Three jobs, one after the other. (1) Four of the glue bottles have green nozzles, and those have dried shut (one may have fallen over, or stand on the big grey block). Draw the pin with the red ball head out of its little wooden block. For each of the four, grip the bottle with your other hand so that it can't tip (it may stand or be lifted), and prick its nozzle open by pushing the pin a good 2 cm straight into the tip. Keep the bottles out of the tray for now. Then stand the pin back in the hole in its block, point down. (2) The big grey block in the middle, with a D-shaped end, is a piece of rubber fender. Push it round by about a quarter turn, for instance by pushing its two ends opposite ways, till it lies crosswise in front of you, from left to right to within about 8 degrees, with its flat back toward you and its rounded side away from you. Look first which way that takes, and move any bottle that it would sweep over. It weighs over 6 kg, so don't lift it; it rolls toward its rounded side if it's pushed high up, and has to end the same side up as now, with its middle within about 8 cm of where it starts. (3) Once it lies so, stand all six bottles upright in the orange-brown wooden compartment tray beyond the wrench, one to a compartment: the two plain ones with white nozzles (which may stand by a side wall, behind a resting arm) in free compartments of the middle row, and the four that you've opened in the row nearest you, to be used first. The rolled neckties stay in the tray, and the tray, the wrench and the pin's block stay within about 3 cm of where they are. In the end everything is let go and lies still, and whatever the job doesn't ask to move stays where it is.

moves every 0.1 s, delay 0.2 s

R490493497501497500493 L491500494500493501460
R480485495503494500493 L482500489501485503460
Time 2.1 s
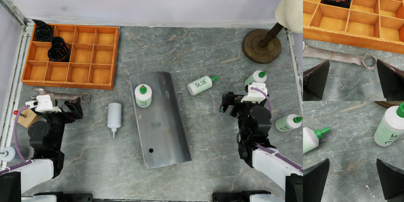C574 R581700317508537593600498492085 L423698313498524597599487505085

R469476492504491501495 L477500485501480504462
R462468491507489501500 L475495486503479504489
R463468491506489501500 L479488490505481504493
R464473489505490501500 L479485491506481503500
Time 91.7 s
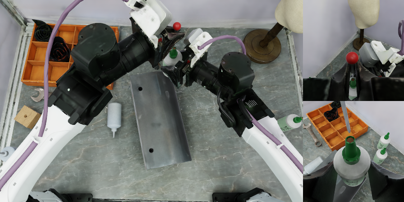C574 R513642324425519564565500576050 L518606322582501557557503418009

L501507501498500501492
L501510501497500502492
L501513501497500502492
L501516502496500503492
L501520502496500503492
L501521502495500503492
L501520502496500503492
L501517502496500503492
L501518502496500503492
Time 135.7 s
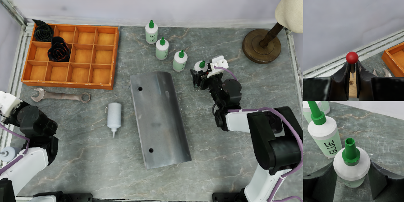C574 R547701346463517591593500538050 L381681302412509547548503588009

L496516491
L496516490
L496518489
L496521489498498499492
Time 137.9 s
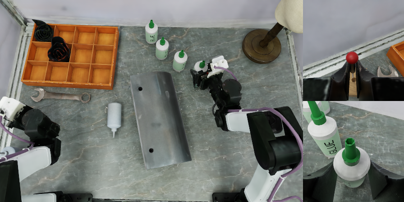C574 R547701346463517591593500538050 L380688300411509545545501589009

L502508501
L501506501
L501505500
hold
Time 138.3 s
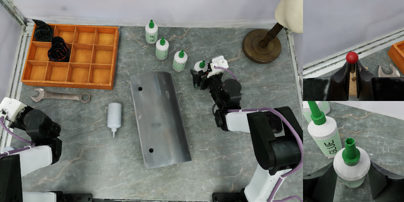C574 R547701346463517591593500538050 L380690300411509544544502590009

hold
hold
hold
hold
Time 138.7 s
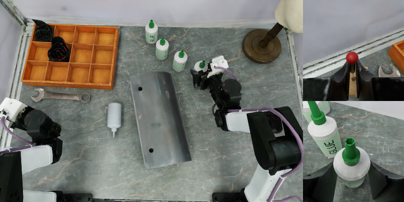C574 R547701346463517591593500538050 L380690300411509544544502590009

L501504500
L501507500
L501506500
L501503500
hold
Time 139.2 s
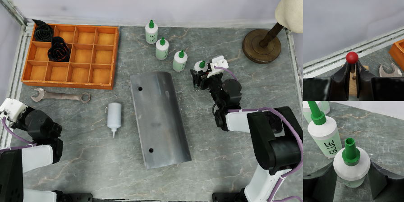C574 R547701346463517591593500538050 L380692300411509544544503590009

hold
hold
hold
hold
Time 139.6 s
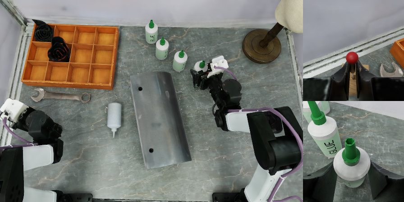C574 R547701346463517591593500538050 L380692300411509544544502590009

L501503501
L501507501
L501510501
L501511501
L501507500
L501506500
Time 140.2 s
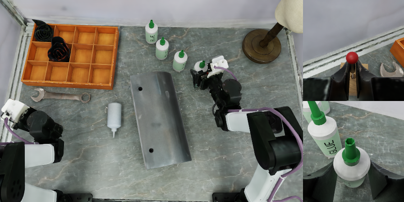C574 R547701346463517591593500538050 L380695300411509544544503590009

L501505501
L501508501
L501509501
L501507501
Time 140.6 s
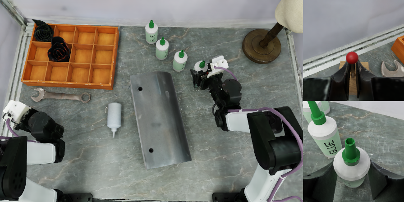C574 R547701346463517591593500538050 L380696300411509544544502590009

L501504501
hold
hold
hold
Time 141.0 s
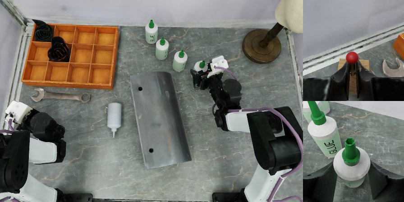C574 R547701346463517591593500538050 L380698300411509544544503590009

hold
hold
hold
hold
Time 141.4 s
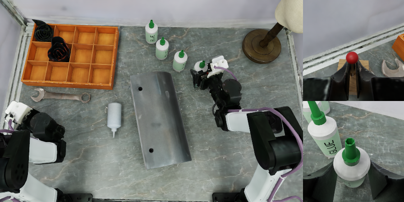C574 R547701346463517591593500538050 L380698300411509544544502590009

hold
hold
R500500500500500500529 L501500501500500499540
R500500500500500500529 L501500501500500499540
R500500500500500500527 L501500501500500500538
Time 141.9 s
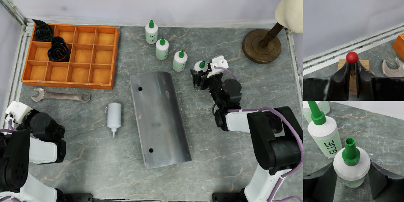C574 R547701346463517591593500538050 L380698300411509544544502590011

L500500500500500500507
hold
hold
hold
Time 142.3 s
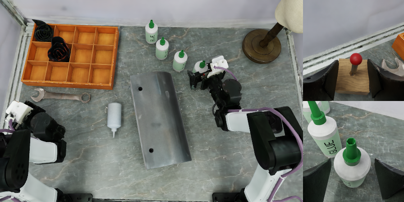C574 R547701346463517591593500538078 L380699300411509544544502590051

hold
R504491490 L500494500
R508483480 L500487500
R512473470 L500481500
R515466467 L500477501
R512475475 L500484501
R506481474498499498500 L500489501
